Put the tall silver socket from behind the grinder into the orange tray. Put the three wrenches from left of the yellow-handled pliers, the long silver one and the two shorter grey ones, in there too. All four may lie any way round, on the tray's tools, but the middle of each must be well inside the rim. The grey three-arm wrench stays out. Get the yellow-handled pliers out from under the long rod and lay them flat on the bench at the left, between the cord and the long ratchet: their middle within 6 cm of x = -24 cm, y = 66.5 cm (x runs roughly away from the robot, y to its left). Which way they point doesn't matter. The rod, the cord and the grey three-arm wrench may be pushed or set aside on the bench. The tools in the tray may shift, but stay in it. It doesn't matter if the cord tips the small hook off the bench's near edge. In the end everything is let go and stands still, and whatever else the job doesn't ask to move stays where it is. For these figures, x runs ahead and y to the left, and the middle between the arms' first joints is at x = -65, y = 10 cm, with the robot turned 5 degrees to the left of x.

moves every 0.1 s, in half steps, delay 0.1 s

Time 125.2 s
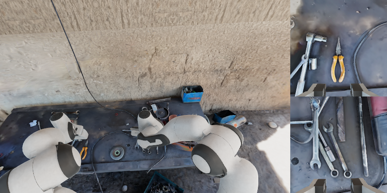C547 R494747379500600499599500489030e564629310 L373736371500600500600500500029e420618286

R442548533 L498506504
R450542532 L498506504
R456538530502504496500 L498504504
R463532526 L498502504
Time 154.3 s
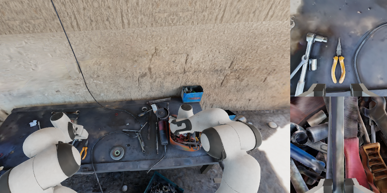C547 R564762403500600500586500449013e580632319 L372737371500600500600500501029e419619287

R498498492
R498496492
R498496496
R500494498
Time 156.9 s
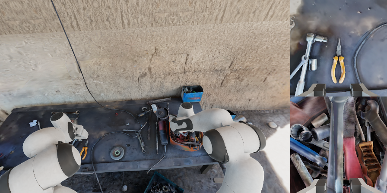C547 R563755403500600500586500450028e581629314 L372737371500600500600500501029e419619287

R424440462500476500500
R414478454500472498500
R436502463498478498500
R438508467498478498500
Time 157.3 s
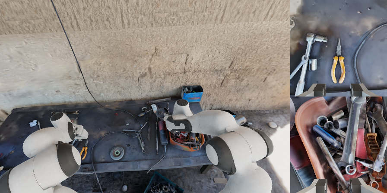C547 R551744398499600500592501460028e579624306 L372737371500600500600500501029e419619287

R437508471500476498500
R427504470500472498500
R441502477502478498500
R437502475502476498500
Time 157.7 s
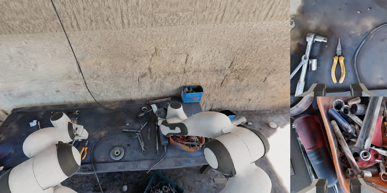C547 R541745392499600499596501471028e576623305 L372737371500600500600500501029e419619287

R435502475502474496500
R425504470504472496500
R441504479504478496500
R439504477504476496500
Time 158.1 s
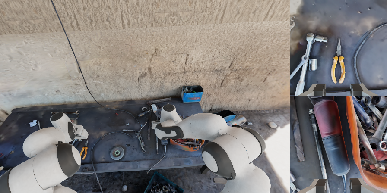C547 R530745387499600498598501482028e574623304 L372737371500600500600500501029e419619287

R437506479504474496500
R427508476504470496500
R441510483504476496500
R437520483504474496500
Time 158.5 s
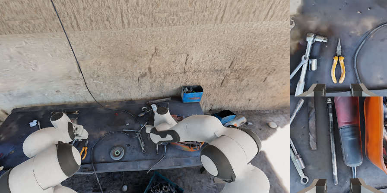C547 R519745382499600498600501493028e571623303 L372737371500600500600500501029e419619287

R433528485504472496500
R423538484504470498500
R434538493502476498500
R434550495502476498500
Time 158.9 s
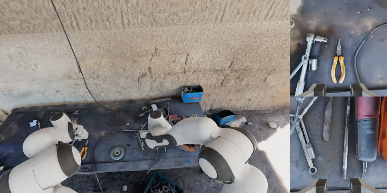C547 R510746376499600499600501506028e568624303 L372737371500600500600500501029e419619287

R432560501502472498500
R428568500502470498500
R436562505502476498500
R442560507502480500500
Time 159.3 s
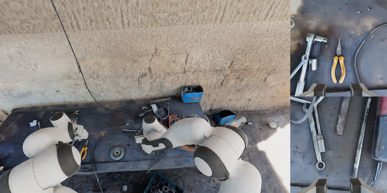C547 R502752372500600499598500518028e565627307 L372737371500600500600500501029e419619287

R447554509502482500500
R453548512504482500500
R457544512504484498500
R463538512504486498500
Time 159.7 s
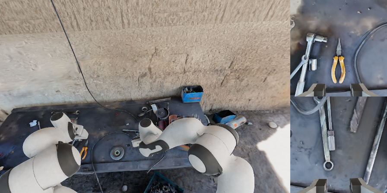C547 R496758370500600499597500526028e561631310 L372737371500600500600500501029e419619287

R467534514502488498500
R471532517504490500500
R473532517504490500500
R473532517504490500500
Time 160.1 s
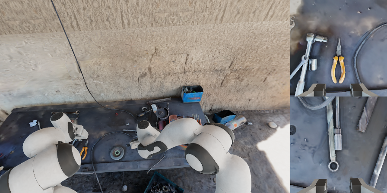C547 R493761369500600498595500530028e559633312 L372737371500600500600500501029e419619287

R471532515504490498500
R475528517504492498500
R479524517504494498500
R483522519
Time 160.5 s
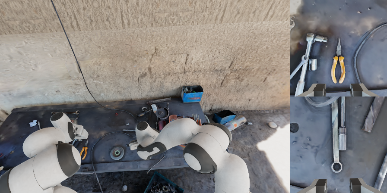C547 R491763368500600499594500533028e558634313 L372737371500600500600500501029e419619287

R487518521
R487518521
R487518521
R489518519
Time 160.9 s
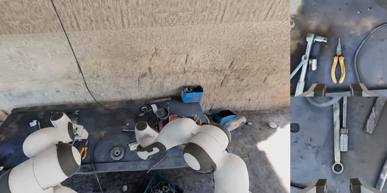C547 R491763369500600499594500535028e558634314 L372737371500600500600500501029e419619287

R491514514
R494508508
R498502502
R500496498
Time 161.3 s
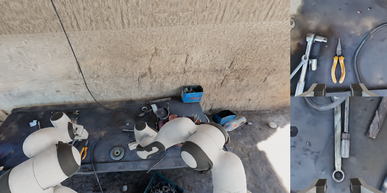C547 R489766371501600500594499535028e556637316 L372737371500600500600500501029e419619287

R502494496
R502494498
R504494498
R504494498
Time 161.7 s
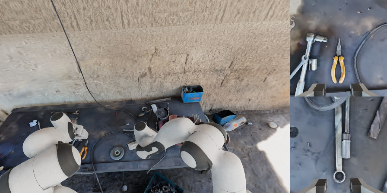C547 R489766371501600500594499535028e556637316 L372737371500600500600500501029e419619287

R504494498
R504494498
R504494498
R504494498
R504494496
R504496496
R504498494
R504500494
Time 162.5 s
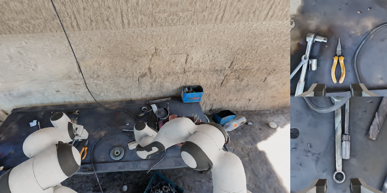C547 R489765371500600501594499535028e556637316 L372737371500600500600500501029e419619287

R504500494
R504500496
hold
hold
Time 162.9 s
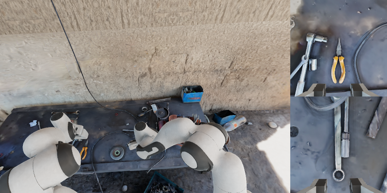C547 R489765371501600500594499535028e556636316 L372737371500600500600500501029e419619287

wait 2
R500524502
R498546504
R498546504
R492560506
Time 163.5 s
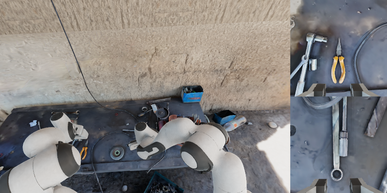C547 R490766371501600501594498535028e556637316 L372737371500600500600500501029e419619287

R488564507
R486564509
R483560515
R479552519
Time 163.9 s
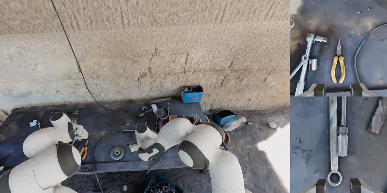C547 R491772370502600500594498535028e555639318 L372737371500600500600500501029e419619287

R477544521
R477540523
R477538521
R479536519
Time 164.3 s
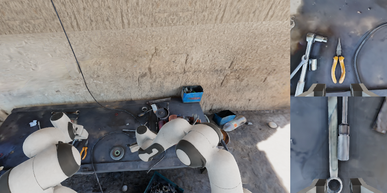C547 R491776371502600500594499535028e553642320 L372737371500600500600500501029e419619287

R481534517
R481532515
R481532515
R481530513
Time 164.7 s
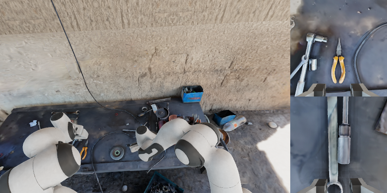C547 R491778371502600500594499535028e553643321 L372737371500600500600500501029e419619287

R481530513
R481528513
R483526513
R483524513
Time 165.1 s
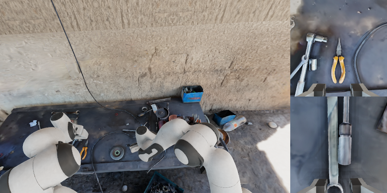C547 R491779371502600500594499535028e552644321 L372737371500600500600500501029e419619287

R483524513
R483522513
R488518509
R494510506
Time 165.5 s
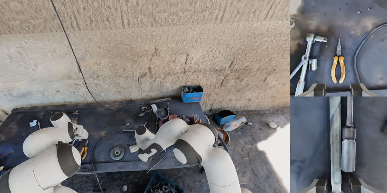C547 R489781372501600500594499535028e551646322 L372737371500600500600500501029e419619287

hold
hold
hold
R500500500500500500473
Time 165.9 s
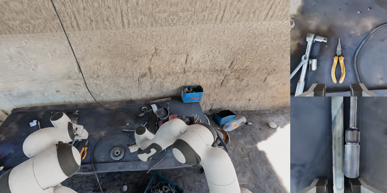C547 R489782373501600500594499535028e551647323 L372737371500600500600500501029e419619287

R500500500500500500473
R502500500498500500489
R502500500498500500489
R502500500498500500489
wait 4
R502488498494500498490
R504476496488500497490
R504452494474500491490
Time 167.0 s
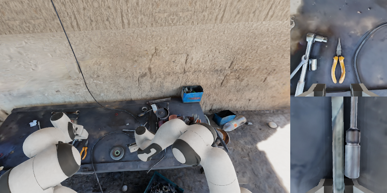C547 R488782373501600500594499535013e551647323 L372737371500600500600500501029e419619287

R507430488461500488490
R507412486449500485490
R509402482445498485490
R516402469448498489490
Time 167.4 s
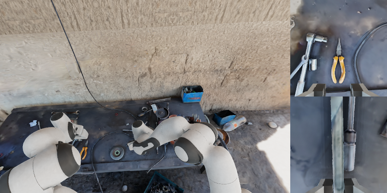C547 R489775373510598484594496534013e553647324 L372737371500600500600500501029e419619287

R518406455454498492490
R529418435468498498490
R542426418478498501490
R544436422486498503490
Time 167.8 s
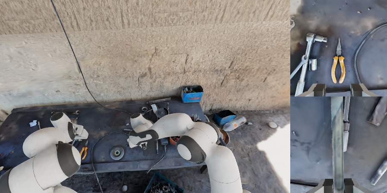C547 R491766370516593467594496534013e556645324 L372737371500600500600500501029e419619287

R563432439502504508490
R578428462517510511490
R591424484529516515490
R602422495535520514490
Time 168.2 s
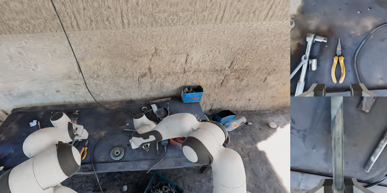C547 R497762367513595470595497532013e560638319 L372737371500600500600500501029e419619287

R587434488528518509490
R586440492530520509490
R584446498532520510490
R570456493526516509490
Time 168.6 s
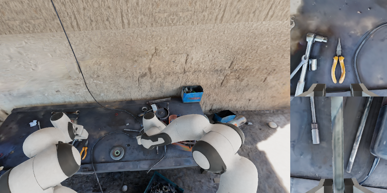C547 R508755372505599486597498522013e567629311 L372737371500600500600500501029e419619287

R580460498520520505490
R588460504518526503490
R580464506514524503490
R585468512508528500490
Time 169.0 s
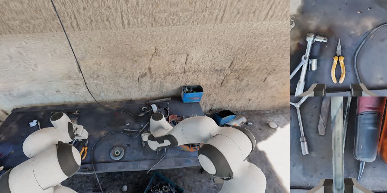C547 R516751376500600497599500511013e570625306 L372737371500600500600500501029e419619287

R589472516504532500490
R583474516502534500490
R585478518500536500490
R585478522500538500490
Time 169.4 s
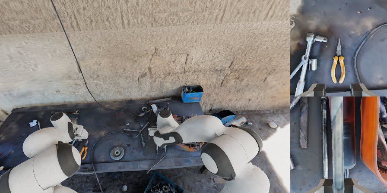C547 R528750383501600500600499495013e573624305 L372737371500600500600500501029e419619287

R577478520500536502490
R577476524500536502490
R577476528500538504490
R571478526498536504490
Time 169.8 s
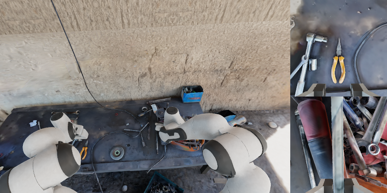C547 R540749389502600501597498477013e576624306 L372737371500600500600500501029e419619287

R571480530498538504490
R573484532496540504490
R565488527496536504490
R553512517494526506490
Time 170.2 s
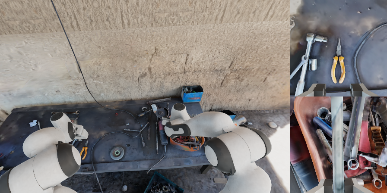C547 R552747396502600502591499459013e578624307 L372737371500600500600500501029e419619287

R542530506494518506490
R530540499494512506490
R522538497496510506490
R512532497498506506490
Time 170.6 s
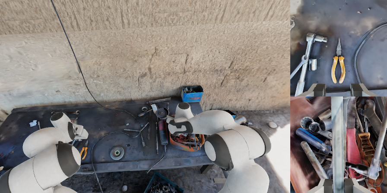C547 R559752398503600501587498451013e580626310 L372737371500600500600500501029e419619287

R506524496498504506490
R504518494498504506490
R502510494498504506490
R502510494
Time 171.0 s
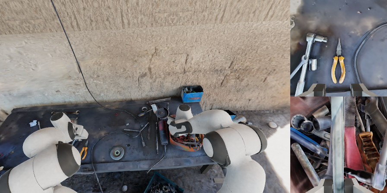C547 R561757398502600500587498450013e580628313 L372737371500600500600500501029e419619287

R500510494
R500512494
R500512494
R500508494
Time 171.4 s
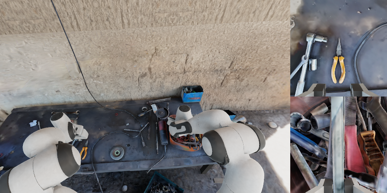C547 R561759398502600500587498450013e580629315 L372737371500600500600500501029e419619287

R500502494
R500496494
R500494494
R500494492
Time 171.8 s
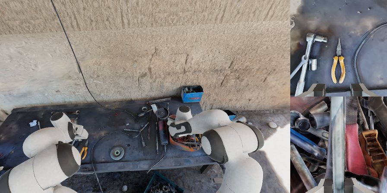C547 R561760399502600500587498450013e579630316 L372737371500600500600500501029e419619287

R500494492
R500494492
R500494492
R500494492
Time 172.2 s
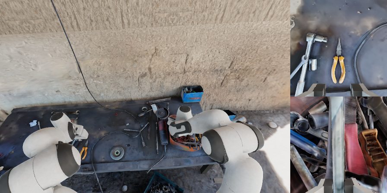C547 R561760399501600500586500448013e580630316 L372737371500600500600500501029e419619287

R500494492
R500494492
R500494492
R500494492
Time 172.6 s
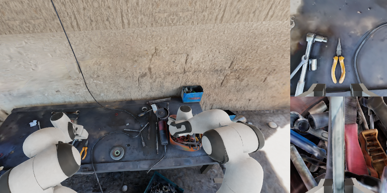C547 R561760399500600500586500449013e580630316 L372737371500600500600500501029e419619287

R498494492
R500496494
R500496496
hold
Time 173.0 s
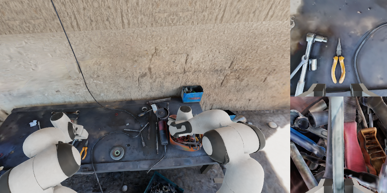C547 R561760398500600500586500449013e580629315 L372737371500600500600500501029e419619287

hold
hold
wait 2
R500502502500500498514
R500502502500500498513
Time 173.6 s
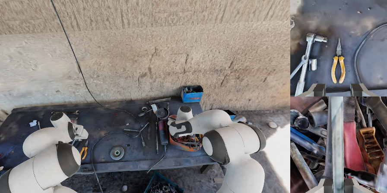C547 R561759397500600499586500449013e580629315 L372737371500600500600500501029e419619287

R500502502500500498513
hold
hold
hold
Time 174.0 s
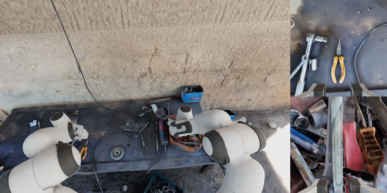C547 R561759397500600499586500449026e580628314 L372737372500600500600500501029e419619287

R500476502
R500448502
R497410514502498498500
R495382526
R485396551510488498505
R480422571516478499505
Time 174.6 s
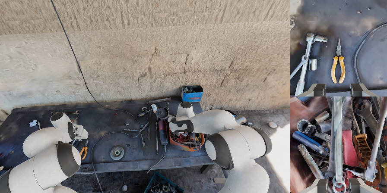C547 R561748400501600500586499450026e580625309 L372737372500600500600500501029e419619287

R478460571516474499500
R478486579514472497506
R477498591516470495506
R477506601518470495500
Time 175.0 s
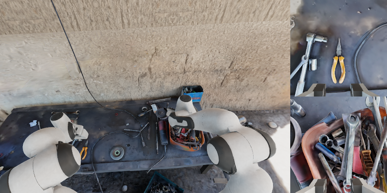C547 R558737408501600509591503460031e580624307 L372737372500600500600500501029e419619287

R474510611518470495506
R472510615520470495506
R472510615520470495500
R472510617520470495505
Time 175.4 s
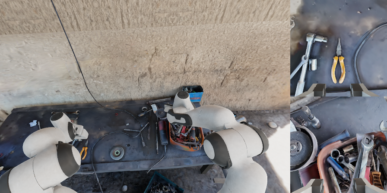C547 R555734421501598518596504473036e579627312 L372737372500600500600500501029e419619287

R472510617520468495505
R472510613520470495500
R472522615520470495500
R472532613520470495500
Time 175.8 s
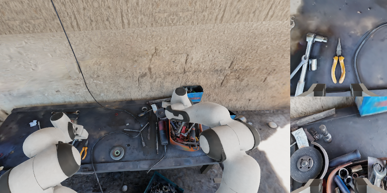C547 R552733435500596528599503487039e578632319 L372737372500600500600500501029e419619287

R473540607520470495500
R480538581516478497500
R482540571514482499500
R485538563512484499500
